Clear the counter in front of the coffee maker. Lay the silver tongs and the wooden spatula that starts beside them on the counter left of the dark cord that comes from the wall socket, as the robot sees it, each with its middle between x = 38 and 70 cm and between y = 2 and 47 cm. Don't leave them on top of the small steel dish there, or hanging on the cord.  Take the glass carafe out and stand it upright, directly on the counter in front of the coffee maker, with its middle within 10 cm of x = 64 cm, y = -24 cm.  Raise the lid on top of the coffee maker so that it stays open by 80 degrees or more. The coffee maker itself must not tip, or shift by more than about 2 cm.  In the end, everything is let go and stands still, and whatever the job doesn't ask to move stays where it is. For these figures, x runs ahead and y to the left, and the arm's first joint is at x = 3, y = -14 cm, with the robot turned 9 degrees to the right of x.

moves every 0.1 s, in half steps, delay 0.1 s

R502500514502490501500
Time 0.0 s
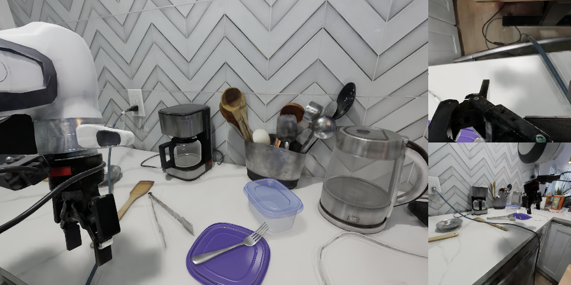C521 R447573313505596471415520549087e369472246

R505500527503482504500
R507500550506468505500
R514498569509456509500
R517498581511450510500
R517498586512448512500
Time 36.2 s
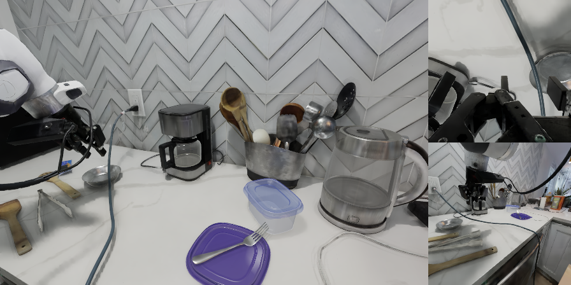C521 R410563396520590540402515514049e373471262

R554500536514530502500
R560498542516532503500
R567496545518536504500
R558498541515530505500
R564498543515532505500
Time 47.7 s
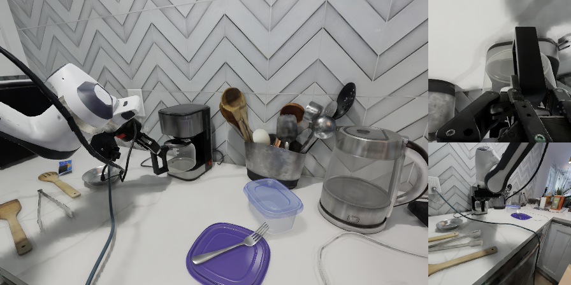C521 R452572411545578543429502570027e393477283

R489484402506480501490
R489484415508482502490
R490482409508482502490
R490480404507480499490
R490480418508482497490
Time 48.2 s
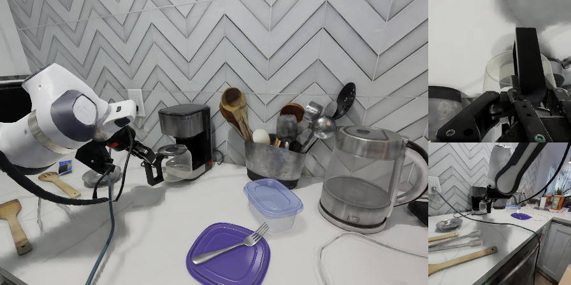C521 R452572396539579547423501563027e386473273

R488486422508484497490
R486492427511484496490
R486508445511488496490
R488518461511490496490
R492514479511494496490
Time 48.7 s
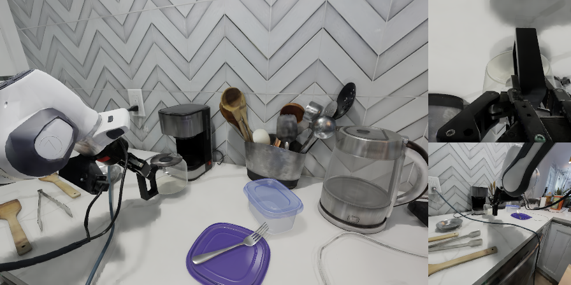C521 R450575382535580549417501556027e381471265

R497512492511496496490
R504506500511498496490
R509506504511498496490
R509506509511498496490
R508504511511498496490
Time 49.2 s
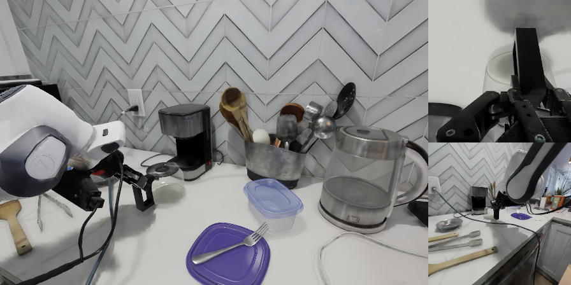C521 R448581378534580550416501555027e381471265

R507504512512500497490
R507504512512500497490
R507504512512500499490
R506502512512500499490
R504500511511500501490
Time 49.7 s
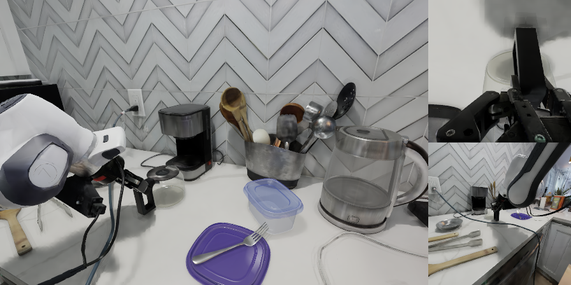C521 R448583378534579550416502554027e381472268

R504500511509500500490
R502500510509500500490
R502500510509500500490
R503500508508500502490
R503500508508500502490
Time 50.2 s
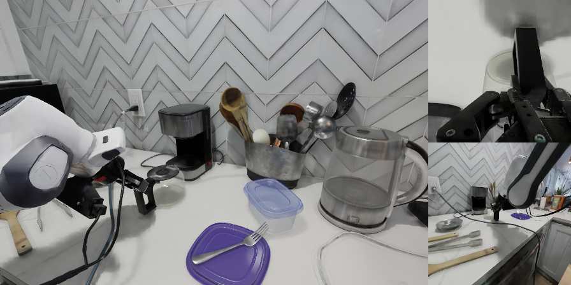C521 R449583378535578551416502554027e380472269

R503498508506500501490
R502498505
hold
hold
hold
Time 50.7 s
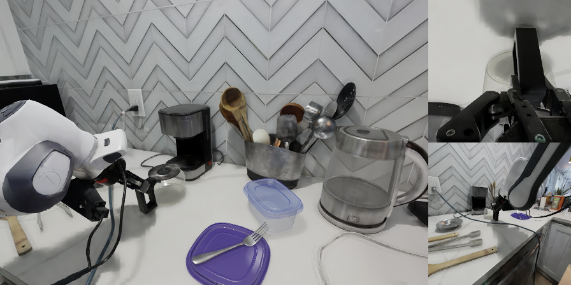C521 R449584379534577554416499554027e382472270

hold
R500498500500500500534
R500498500500500500534
R500498500500500500534
R500498500500500500524
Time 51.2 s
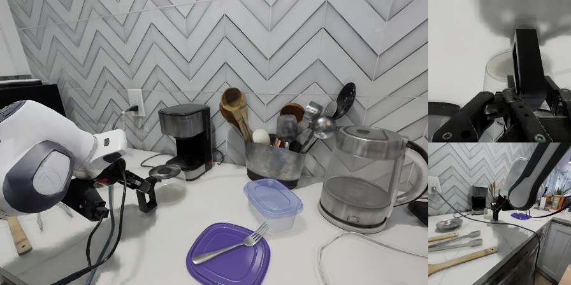C521 R449584379534577554416499554041e382472270

R500498500498500499515
R500498500498500499505
hold
hold
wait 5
R499476493
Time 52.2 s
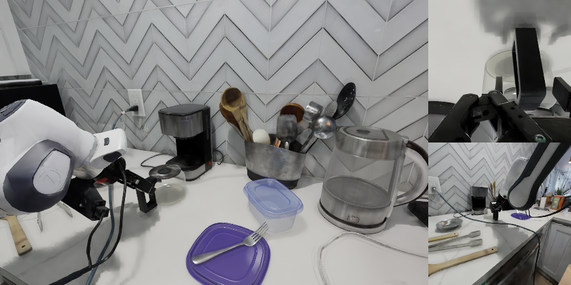C521 R449583380534577554416499554060e382472270

R496450489
R497410501
R495378511501500498500
R499374544504498500479
R507386570505498498479
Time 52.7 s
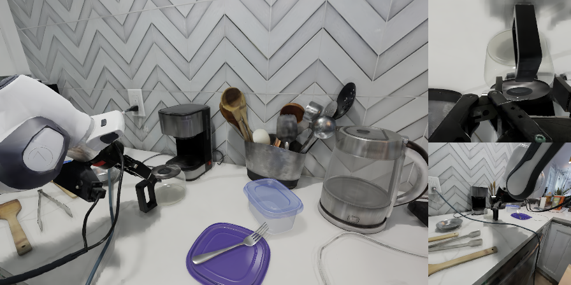C521 R450574380536577554416500555060e380471263

R517412594505496498467
R528432613504496497477
R533448622503496499474
R535456627503498499484
R533472617502498501477
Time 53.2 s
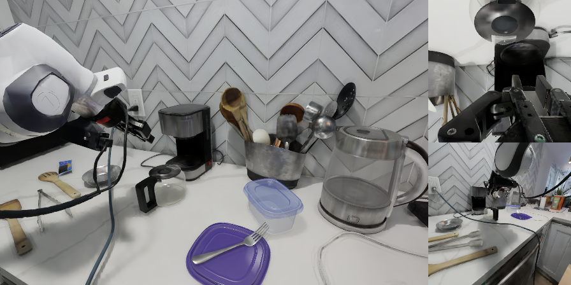C521 R452550396537572558416500554020e380471262

R529484602502498501485
R525496583501498503493
R523506568
R520510556
R519514549
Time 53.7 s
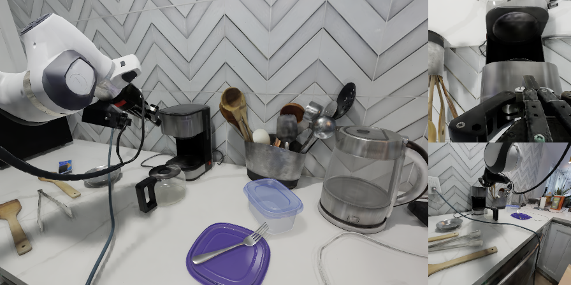C521 R456544410538570560415500553000e385473271

R516514541
R512516535
R511518532
R512518530
R512520530
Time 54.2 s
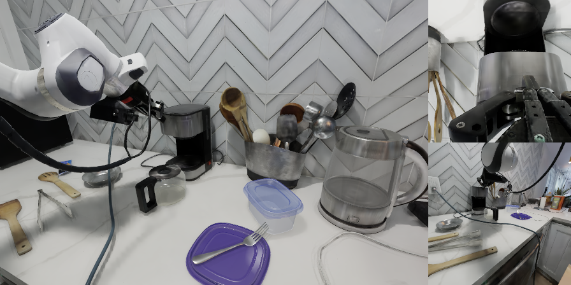C521 R458543415538570560416500553000e387474276

R511520527
R509520524
R506520520
R504520515
R502520514
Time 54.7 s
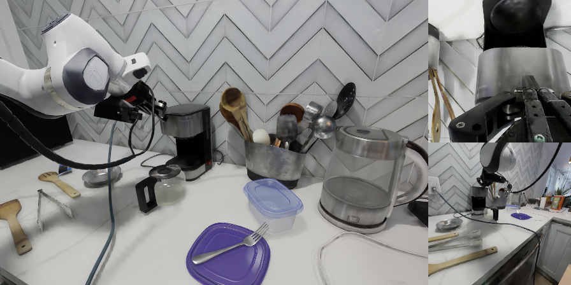C521 R459543417538570560416500553000e388475278

R503522512
R503522512
R503518512
R503512508
R502506505
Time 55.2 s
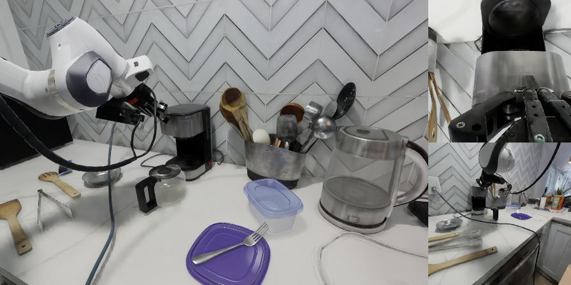C521 R459545419536571560415500553000e389475279

hold
R501496498
R502496496
R500498496
R500498496
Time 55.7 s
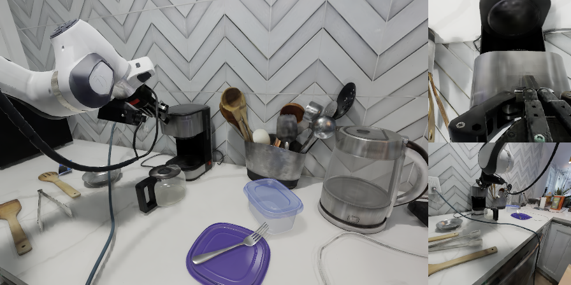C521 R460545420536572560415500552000e389475280

R500500496
R500500496
R498500495
R497500496
R497500496
R497500496
R498500495
R500500496
R500500496
R498500495
R497500496
R497500496
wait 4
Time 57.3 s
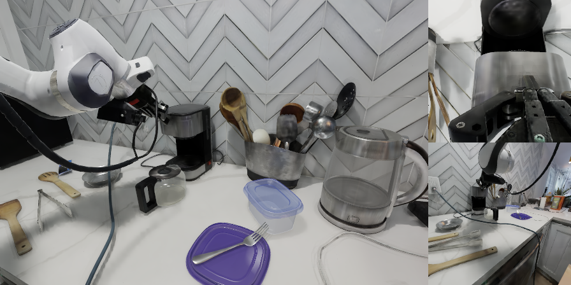C521 R460545419536572560415500552000e389475280

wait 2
R502492505
R503486508
R505478509
R506472512
R508464515
R509456518
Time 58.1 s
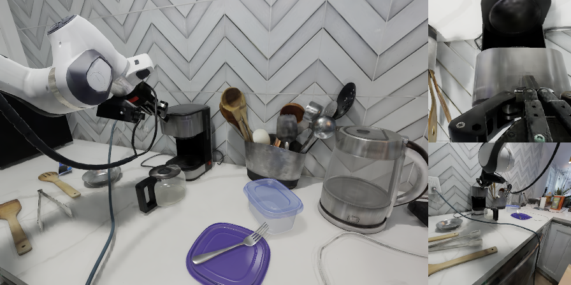C521 R460544419537571560415500553000e389475279

R512440526501500498500
R516426532
R523406544506500496500
R530394554508500497500
R536392568509500495500
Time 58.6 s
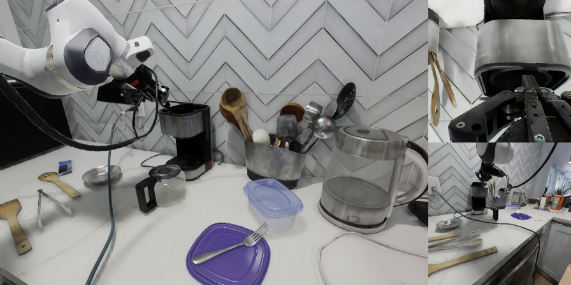C521 R461533421538570560415500553000e388475279

R544396580512498494500
R553412598512498493500
R562426613514498493500
R566448618512498493500
R566464613512500494500
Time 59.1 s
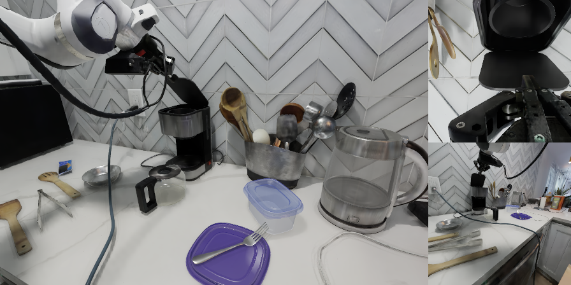C521 R468512431541564566415500553000e391477284

R560476602510500494500
R549486579508500497500
R544490567506500496500
R539492558506500496500
R537494553506500496500
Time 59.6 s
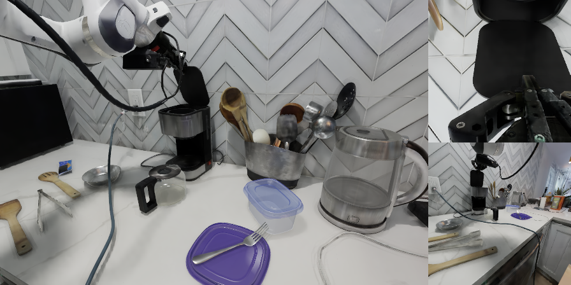C521 R474507444542559569415499553000e397484295

R534496549
R532500544
R529502538
R528502535504500497500
R527502533
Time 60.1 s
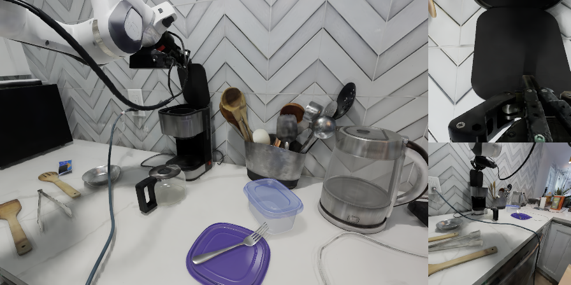C521 R477506448543557570415499553000e400487300

R526502534
R527504533
R524504529
R522506524
R519506520
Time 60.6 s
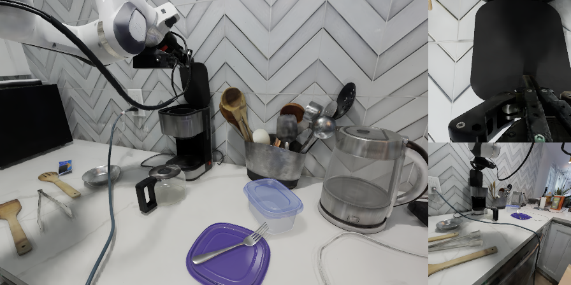C521 R478506451543556570415500553000e401489302

R518506517
R516506517
R516506517
R516506514
R513504510
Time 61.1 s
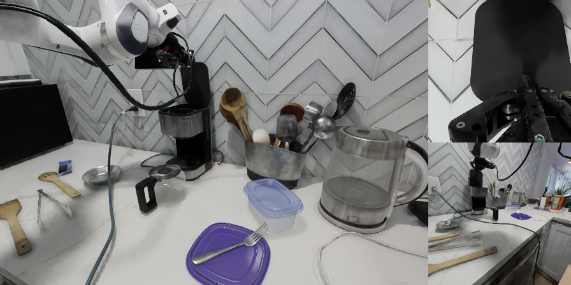C521 R479506452544556570415500553000e402491304

R509500504
R504498500
R502496496
R497496496
R497498496
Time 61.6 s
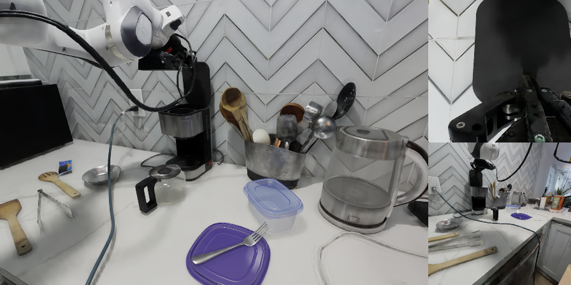C521 R481506454544555571415500553000e403493305

R495500497
R495502497
R495502497
R497502496
R497502496
R500502496
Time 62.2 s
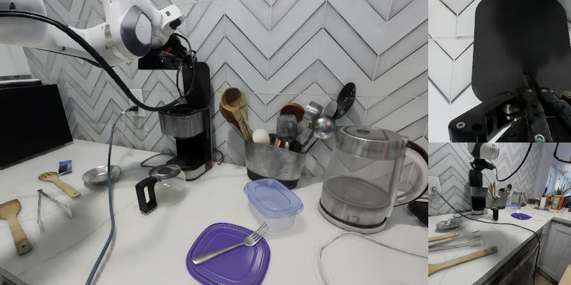C521 R481506454544556571415500553000e403493305

R500502496
R498502495
R497502496
R497502496
R497500496
R497500496
R497498496
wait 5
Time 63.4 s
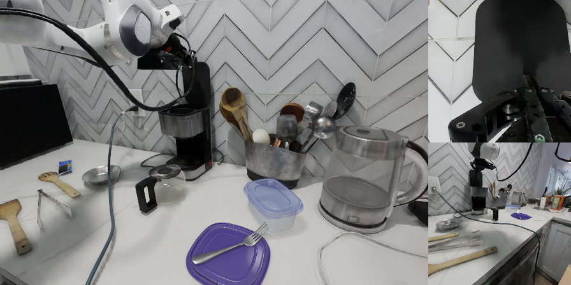C521 R481506453544556571415499553000e403492305

hold
R486498478501500498514
R471494453501500498508
R457490431503500499540
R454486420504500497536
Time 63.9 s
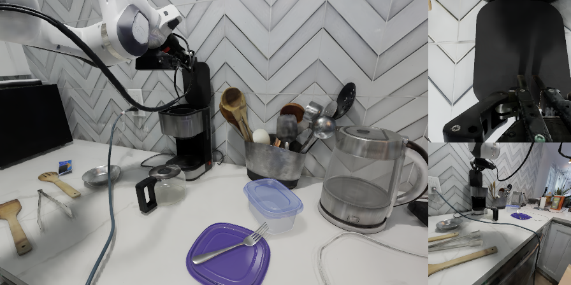C521 R480507452543556570415500553012e402491303

R454488420503500499537
R466494437503502499527
R472498447503502499540
R478498458504502497534
R483498465505502498525
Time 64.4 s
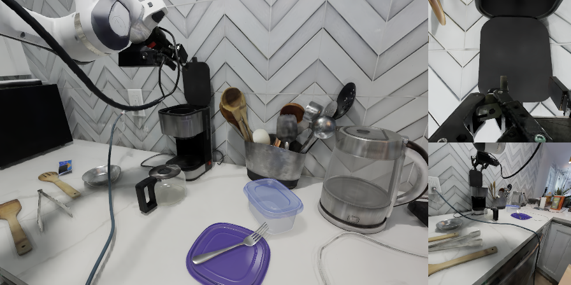C521 R472505440542557570414500552050e395481291

R487496472505504498515
R489494477505504498505
R493492486505504498500
R494490488507502499512
R496490489507502499512
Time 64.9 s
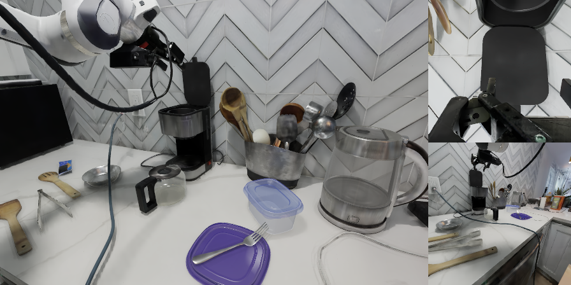C521 R469505434543558570414501552075e392478285

R496490489507502499511
R496490489507502499500
R498488495507502499500
R501488498507504499500
R504490502507504499500
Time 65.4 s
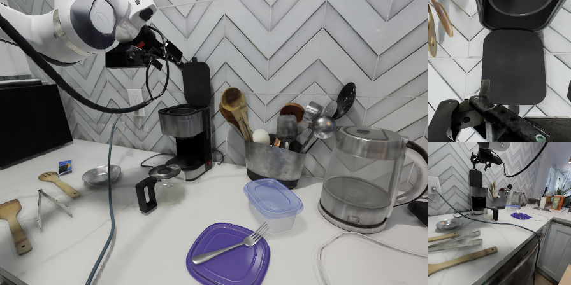C521 R467505432542558570414501551087e391477283

R505490504507502499500
R506490507507502499500
R506490507507502499500
R506492505505502498500
R506494505
